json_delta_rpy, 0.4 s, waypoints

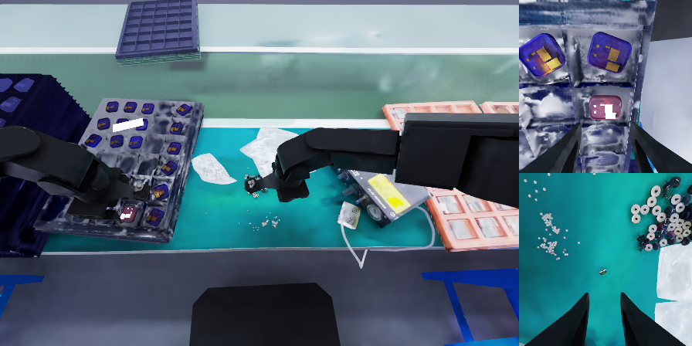R 477 -64 42, 0 -1 -100, 98 17 0, 31. L 428 325 114, -1 0 -100, -99 11 1, 49. Base. Camera 221 22 603, 50 -3 -87, -5 -100 1

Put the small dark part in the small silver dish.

{"right": {"position": {"x": -1.0, "y": 4.6, "z": -10.2}, "rotation": {"roll": 0.0, "pitch": -0.3, "yaw": -0.6}, "grip": 0.32}, "left": {"rotation": {"roll": 0.0, "pitch": 0.0, "yaw": -0.1}, "grip": 0.50}}
